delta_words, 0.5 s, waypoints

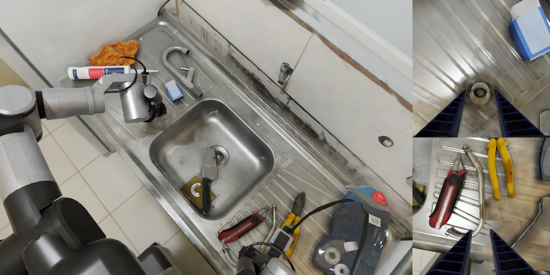R 147 830 -40, 15 96 21, 81 0 -59, 31. L -195 910 443, -1 94 34, 100 0 3, 48. Camera 925, 0 93 36, 100 0 0

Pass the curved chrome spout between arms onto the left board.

R right 13 down 82 away 14 cw 2 close 1 L up 60 tipaway 0 open 1
